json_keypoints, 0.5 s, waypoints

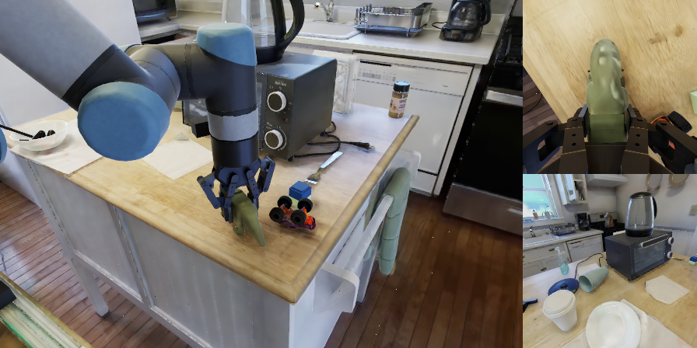R 368 -276 44, 0 -1 -100, 87 -50 0, 38. Camera 2 -557 419, 70 45 -55, 53 -85 -2
{"arm": {"points": [368.0, -275.8, 163.7, 342.6, -262.1, 43.6, 393.0, -290.9, 43.7]}}

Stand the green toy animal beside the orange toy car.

{"arm": {"points": [368.5, -274.9, 153.9, 333.6, -255.9, 33.9, 403.1, -295.2, 34.0]}}
